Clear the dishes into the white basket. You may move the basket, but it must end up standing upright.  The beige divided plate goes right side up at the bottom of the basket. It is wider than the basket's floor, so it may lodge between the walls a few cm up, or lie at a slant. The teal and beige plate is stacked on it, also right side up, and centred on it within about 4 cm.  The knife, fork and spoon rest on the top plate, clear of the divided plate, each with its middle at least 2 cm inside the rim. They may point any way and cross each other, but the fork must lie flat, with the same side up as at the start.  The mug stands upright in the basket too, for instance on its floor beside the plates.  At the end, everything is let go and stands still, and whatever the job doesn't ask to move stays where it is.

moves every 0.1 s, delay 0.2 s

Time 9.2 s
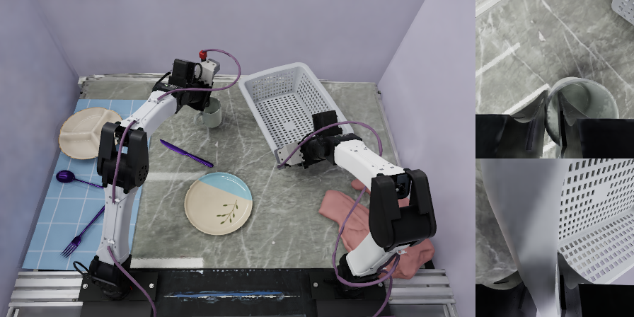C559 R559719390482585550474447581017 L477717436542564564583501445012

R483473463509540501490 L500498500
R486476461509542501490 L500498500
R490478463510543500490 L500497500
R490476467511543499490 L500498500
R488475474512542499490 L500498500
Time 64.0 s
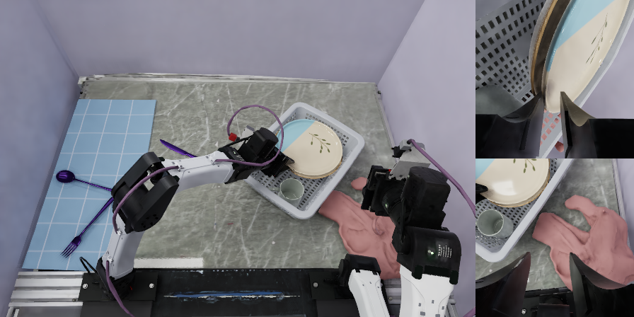C559 R581672333509557582599500489046 L541715375555565553548424544018

L485501487497499504500
L471488473497500505500
L459477461496501506500
L442472452496504510500
L433473450497506513500
L419488452497509518500
L409506453496512523500
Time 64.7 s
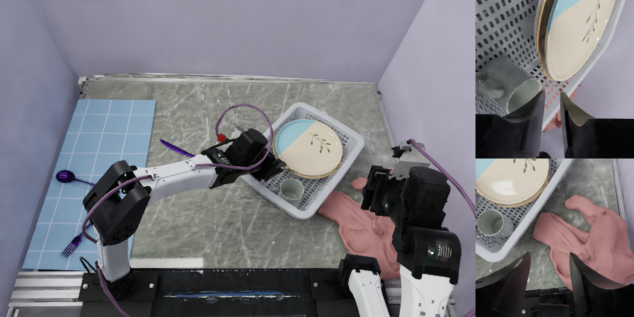C559 R581672333509557582599500489046 L529700364556564552549423541018

L400523458497514528512
L396530462498515531512
L397535463500518532509
L399536464501520532500
L401539464503523532500
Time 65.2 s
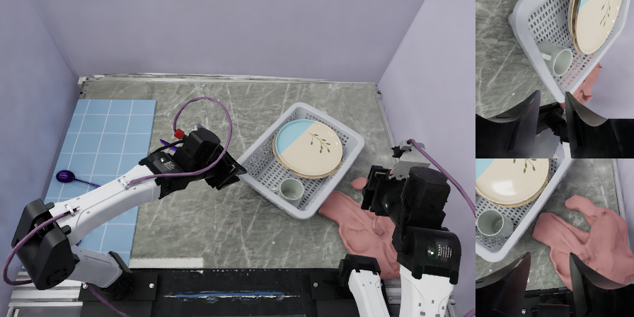C559 R581672333509557582599500489046 L496693353548571552567432530030

L404541464505525532500
L407542464507528531500
L411542465509530529500
L416541469510530527500
L423540471511530524500
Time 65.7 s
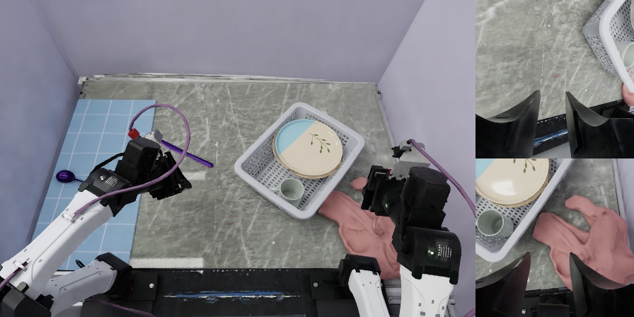C559 R581672333509557582599500489046 L460698346536574557588453505030

L433539474510529521500
L441538476510529519500
L451536478509529516500
L457534480509528514500
L463532482509528511500
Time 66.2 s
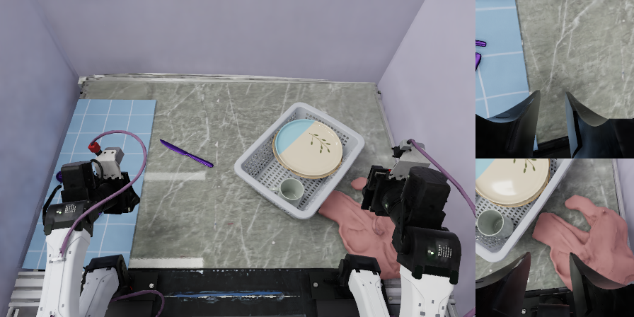C559 R581672333509557582599500489046 L427707341524570567597482484030

L467532485509527508500
L471532486509526505500
L473532488510525503500
L475533488511523501500
L476532491512520499500
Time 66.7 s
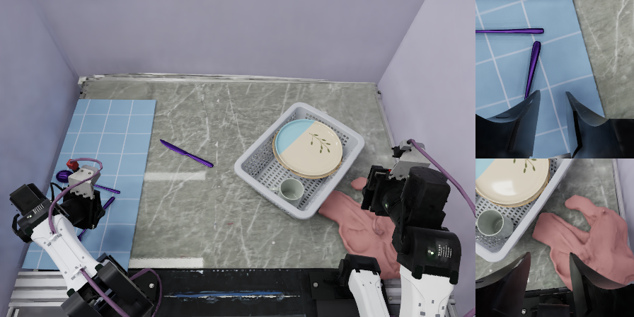C559 R581672333509557582599500489046 L404717336523569569594502467030

L481530493512516496500
L483525497512512494500
L491517501511508494500
L500512502509505493500
L509504503507503493500
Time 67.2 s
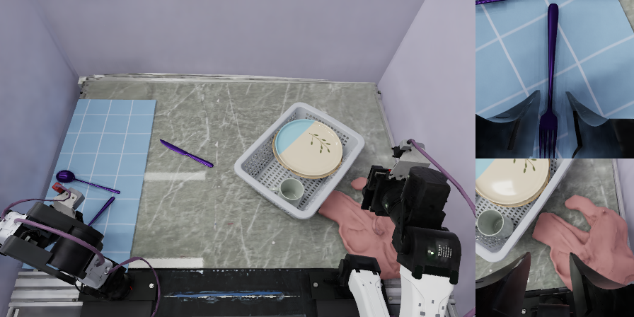C559 R581672333509557582599500489046 L391732332534565568588503453030

L512498504506501492500
L513497503505499491500
L515497502504499489500
L516497502504498489500
L516497501503498488500
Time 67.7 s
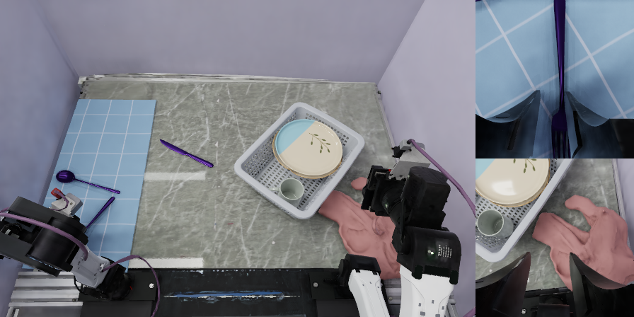C559 R581672333509557582599500489046 L390733332534564569586508449030

L516497500502498488500
L515498499501499490500
L512498499500499493500
L508498499500500496500
L505499499
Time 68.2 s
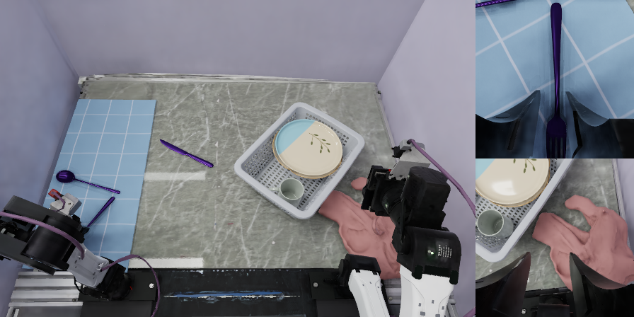C559 R581672333509557582599500489046 L392733333538559571587503451030

L503500498
L501501499
hold
hold
hold
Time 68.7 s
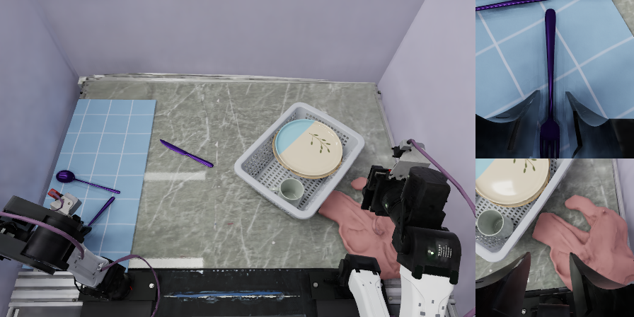C559 R581672333509557582599500489046 L394732333540558571587500451030

L497508500500499501500
L495516501500497502500
L495518501
L495516502
L494511502
L494510502
L497510501
L497512500
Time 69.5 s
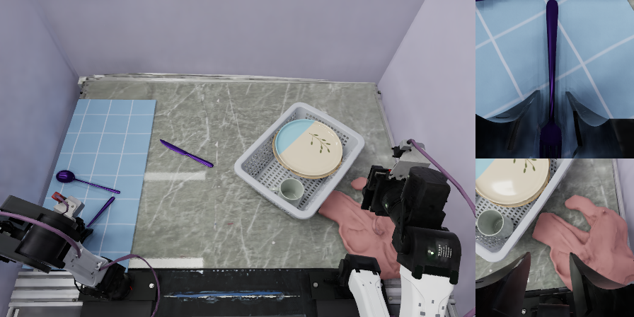C559 R581672333509557582599500489046 L393736333538558572588502452030

L498514499498499500500
L499516497
L499516496496500501500
L500516495495501501500
L499516494494501502500
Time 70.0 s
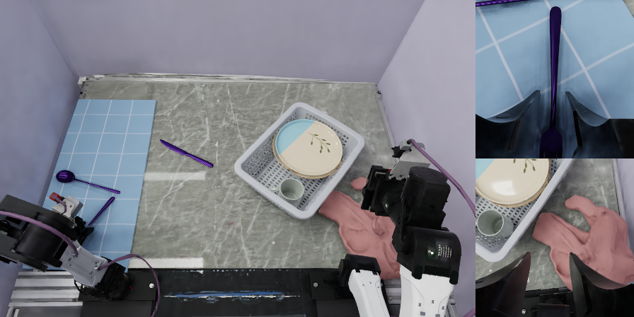C559 R581672333509557582599500489046 L393736334538554575589501454030

L499516493494501502500
L499516493494501502500
L499516493494501502500
L499516493493502503470
L499516493493502503470
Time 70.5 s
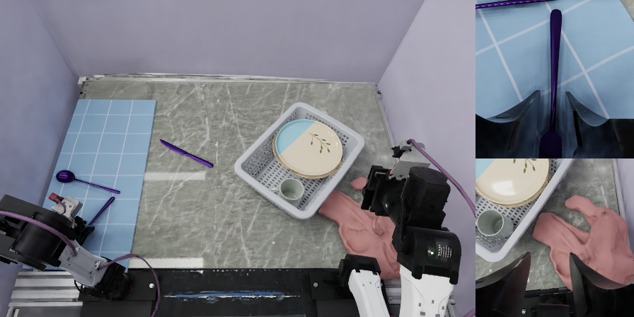C559 R581672333509557582599500489046 L394736335539553576589500454030

L498516493493502504481
L496516492493502504493
L497516492493502504493
L497516492493502504493
L501510491492502502493
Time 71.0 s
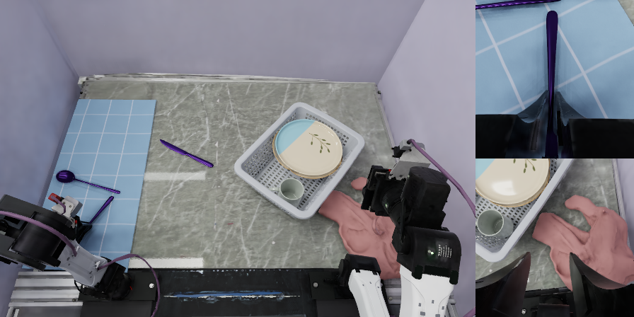C559 R581672333509557582599500489046 L394736335539552576589500455007

L505504490492502499493
L501496491492502501493
L499488491493502503493
L496485493494502505493
L491484497496501506493
L491489499497501505493
L492494499497501503493
L493497498497501503493
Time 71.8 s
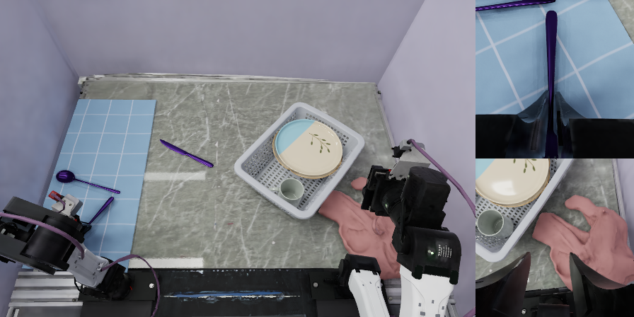C559 R581672333509557582599500489046 L395733333539555574589500454007

L492497499497501503493
L492497499497501503493
L492497499497501503493
L493498499498501503493
L496499499
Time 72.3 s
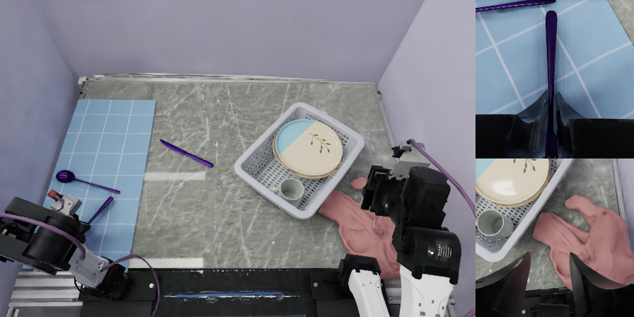C559 R581672333509557582599500489046 L394732333538557573588500453007

hold
hold
hold
hold
hold
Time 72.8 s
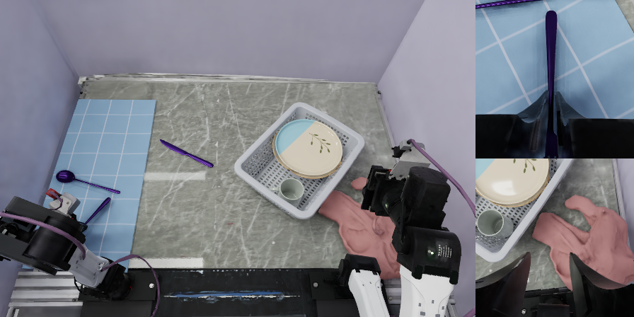C559 R581672333509557582599500489046 L393732332538558572588500453007

L505497505499496497493
L510494509499493494493
L527488517498493494493
L544485522499494493493
L559484526500496494493
L560482529501496494493
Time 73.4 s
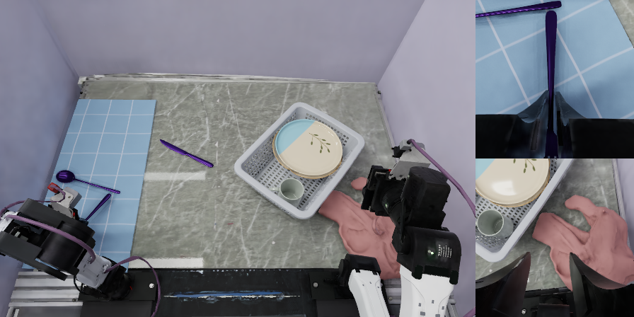C559 R581672333509557582599500489046 L398728336537560571589500454007

L556482531502494495493
L550483533501492495493
L554482535502492494493
L559480539504493494493
L568479540504496494493
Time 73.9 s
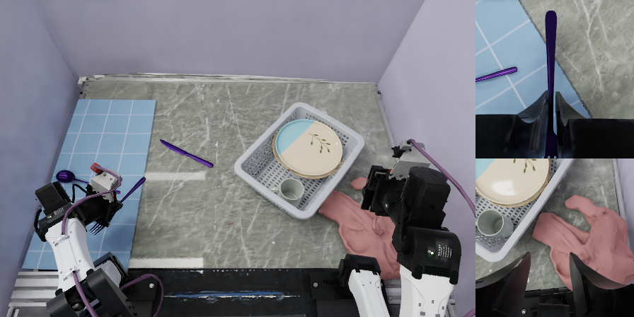C559 R581672333509557582599500489046 L425717346542557571584505446007

L573478541504497494493
L573477543503497494493
L574471548505497495493
L575463553508497495493
L578462553509499495493
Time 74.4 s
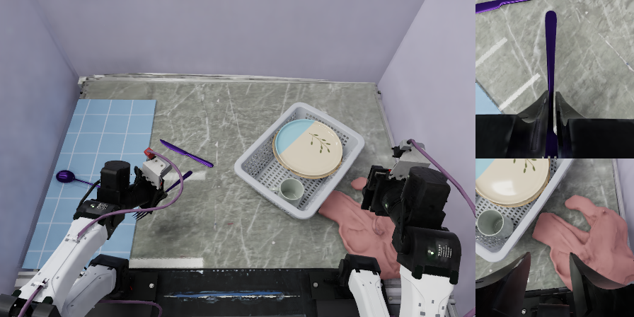C559 R581672333509557582599500489046 L458715352554561558574498433007

L581462551510500494494
L583465549508502495494
L584470546507502495493
L586473543506503496494
L587478538504505496493
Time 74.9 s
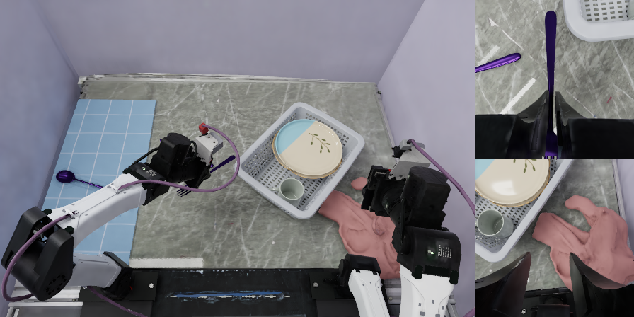C559 R581672333509557582599500489046 L489707366558562553568500427007

L588482534502507497493
L585488534501506499493
L583492533500506500493
L582495531501505500493
L580497530501505499493
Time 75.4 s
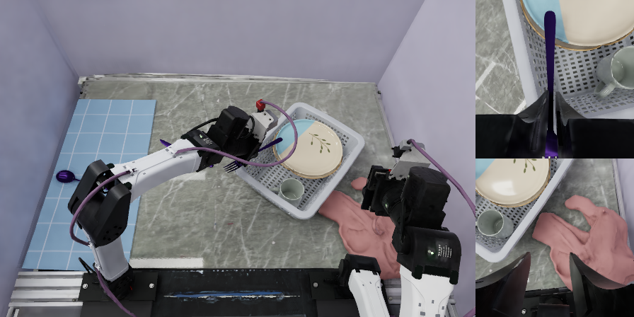C559 R581672333509557582599500489046 L523701379564562546558500419007

L571495529504504496493
L562493529506503493493
L541509520505502494493
L527521514504501496493
L514532507503500498493
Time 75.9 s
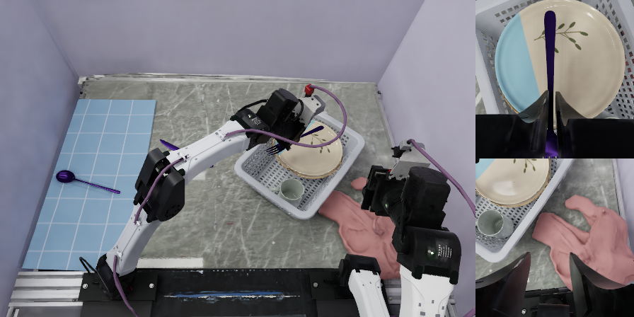C559 R581672333509557582599500489046 L550699389569559543552500415007

L511535505503500498493
L510532504503500498493
L510525505503500498493
L512512507505500496493
L512507508505500495493
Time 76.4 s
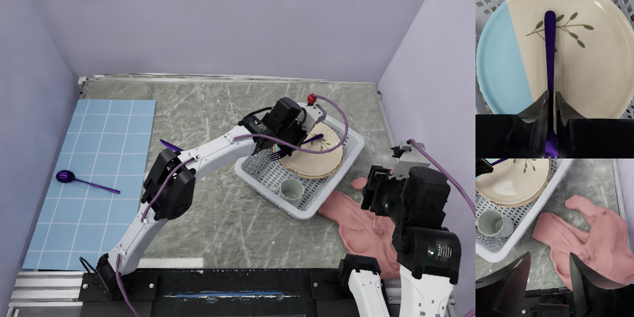C559 R581672333509557582599500489046 L549711388566563540552499415007

L511507507505500496493
L510508507504500496493
L510507507504500496493
L510507506504500496493
L509507506504500497493
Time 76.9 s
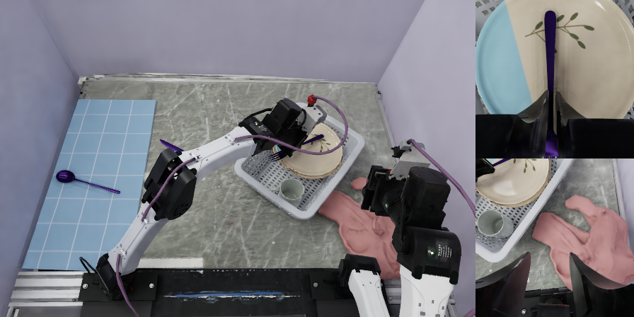C559 R581672333509557582599500489046 L550711389567562541552500415007

L509504506504500497493
L507499505504500497493
L504498504503499498493
L501499503
L499499502
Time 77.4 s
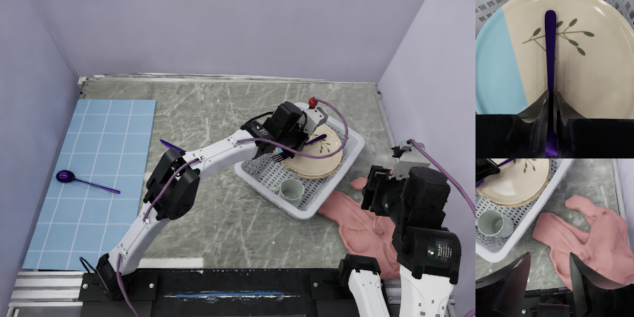C559 R581672333509557582599500489046 L553713390569559542552500414007

hold
hold
hold
L499500500499500501514
L499500500499500501513
L499500499499500500512
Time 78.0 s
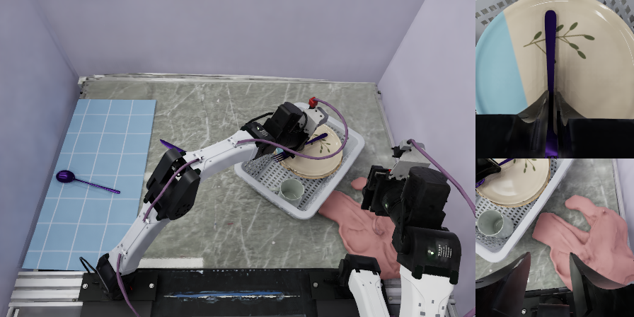C559 R581672333509557582599500489046 L553712390569558543552501415008

hold
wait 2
L496492500500499500500
L494485500499498501500
L487472503501492498500
L481457506503487495500
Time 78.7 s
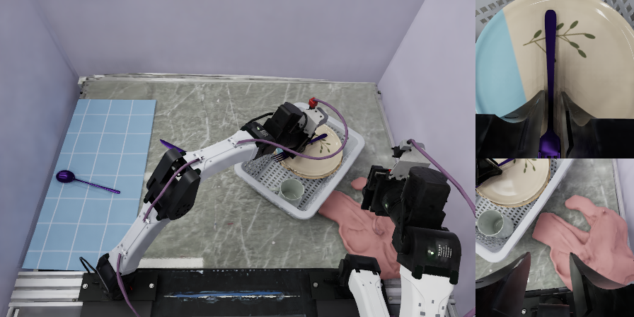C559 R581672333509557582599500489046 L552713389568559542552501415019

L459452504504478494500
L438448498504471493500
L419451494504464492500
L412454497505459490500
L405467500505456491510
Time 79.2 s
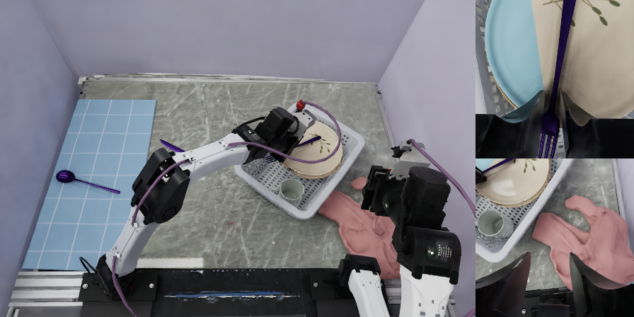C559 R581672333509557582599500489046 L536711385555564554568503427019

L404480501504455492510
L404488499504455493508
L405491496505455493500
L405491495506455493500
L405492495506455494500
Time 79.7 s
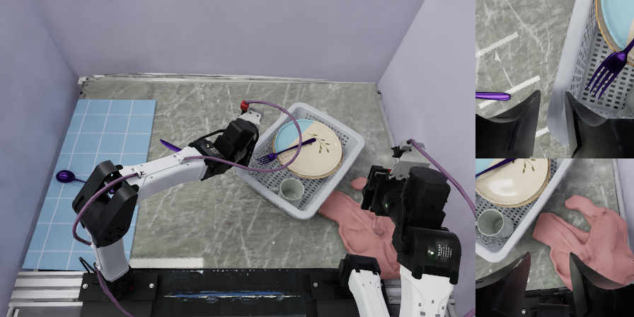C559 R581672333509557582599500489046 L500708380524563574594504467029

L404495494506455495500
L402501492505455496500
L401506489504456497500
L401508488504456498500
L403508488504457498500
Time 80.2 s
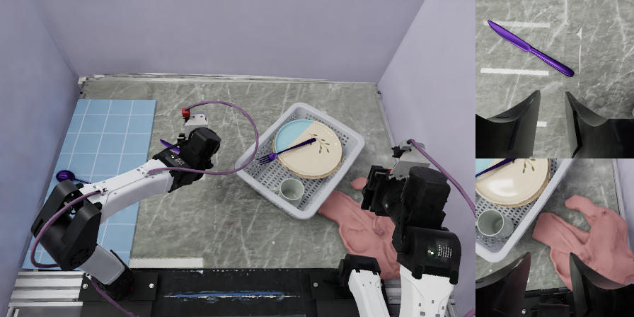C559 R581672333509557582599500489046 L466709377486559579599501516029

L404509487505458498500
L405511486505458499500
L405513486505459499500
L406515487505459500500
L407517487505460501500
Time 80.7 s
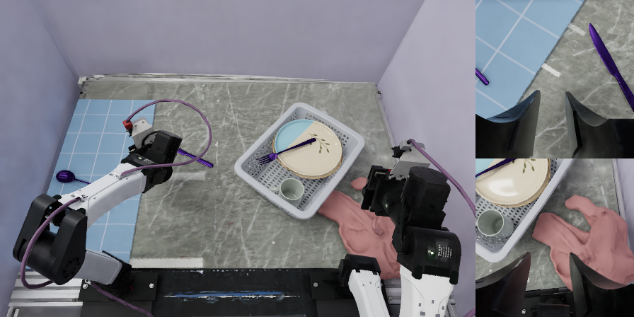C559 R581672333509557582599500489046 L431715374450559564578498562029

L413520488505462501500
L418526489504464502500
L434530488502471502500
L447530489501476503500
L467524490501485503500
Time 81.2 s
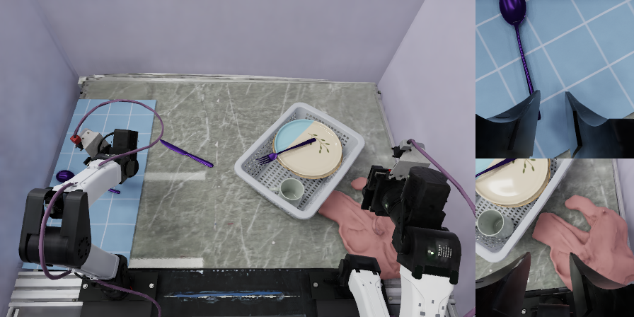C559 R581672333509557582599500489046 L398725370427559534541498591029

L479518492501490503500
L488508493502493503500
L491502496502495503500
L492499496502495503500
L492499495501495503500
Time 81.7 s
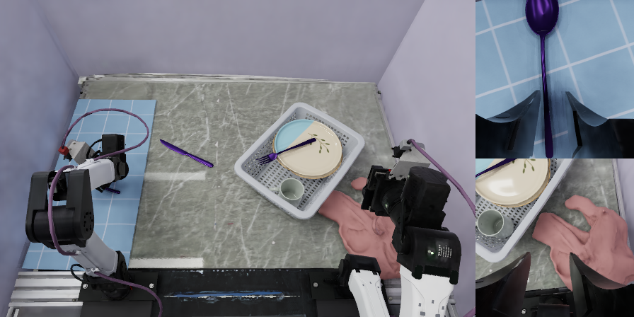C559 R581672333509557582599500489046 L391732369424560526532500595029

L493500493501495503500
L493500493501495503500
L494500494500496503500
L495500495500497502500
L497500497
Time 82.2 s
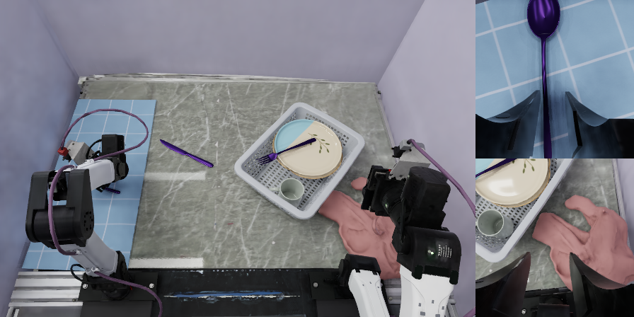C559 R581672333509557582599500489046 L390732368422558525530499595029

L499500498
hold
hold
hold
L499507499500499499500
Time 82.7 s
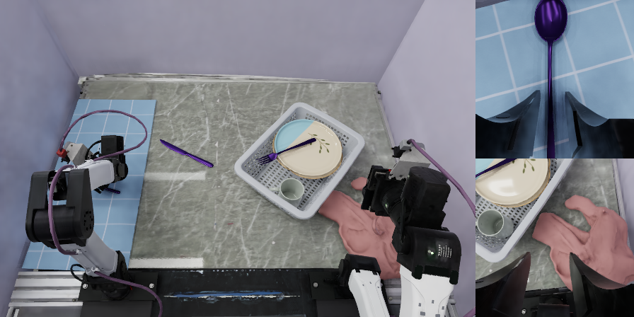C559 R581672333509557582599500489046 L389732367421557523528499596029

L498513498501497500500
L498515498
L498514499
L499508502
L499505504
L500508502
L500511501
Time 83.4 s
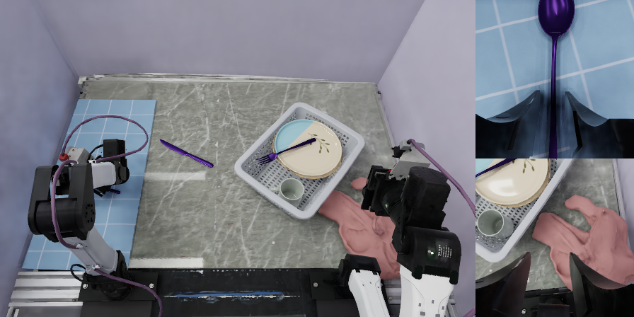C559 R581672333509557582599500489046 L388736366420556521525499597030

L502513499499501498500
L503517497497501497500
L505517496496502496500
L506517495496502495500
L507517494495503494500
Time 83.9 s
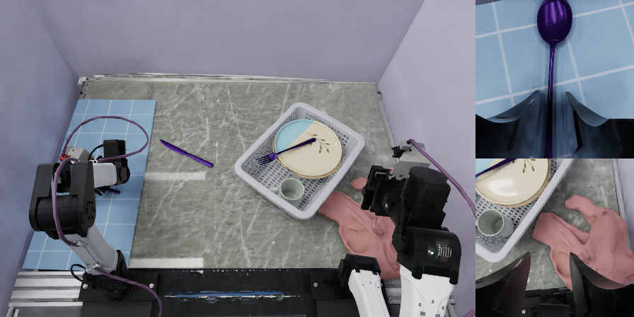C559 R581672333509557582599500489046 L387736368417552521523497597030

L508517494495503494500
L508517494495503494500
L508517494495503494500
L508517494495503494470
L508517494495503493470
L508517496496504493481
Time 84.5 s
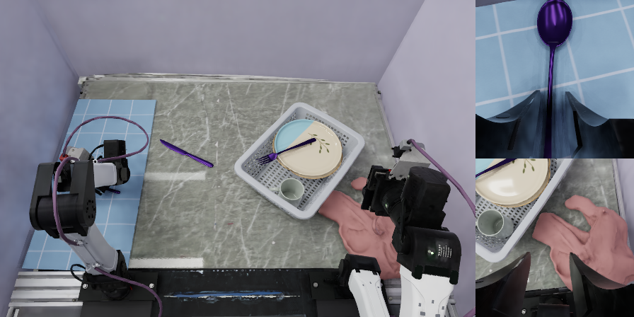C559 R581672333509557582599500489046 L386736367417551521523497597019

L509516497496504492495
L509516497496504492495
L509516497496504492494
L510512493494504492495
L510508489491504492495
L510498491493504492495
L510488494495504492495
L509484499497504493494
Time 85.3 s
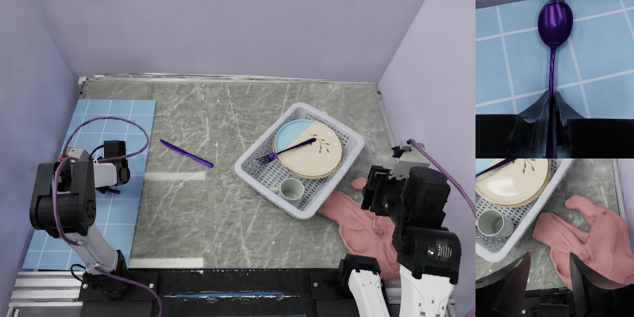C559 R581672333509557582599500489046 L386736366417552520523498597006

L507481505500503494494
L504483509502502496494
L503485512503502496494
L503487512504502497494
L503487512504502497494
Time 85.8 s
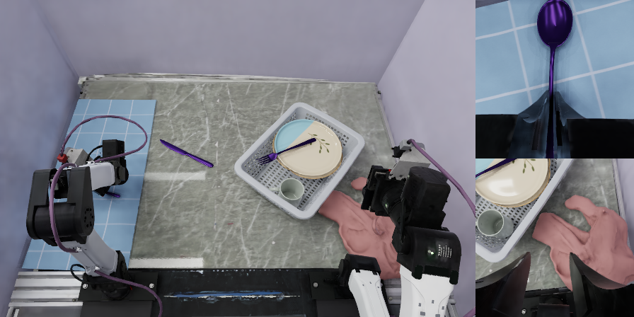C559 R581672333509557582599500489046 L388735363419556518524504597006

L503487513505502497494
L503487513505502497494
L502488512505501498494
L501492508503501499494
L501498503
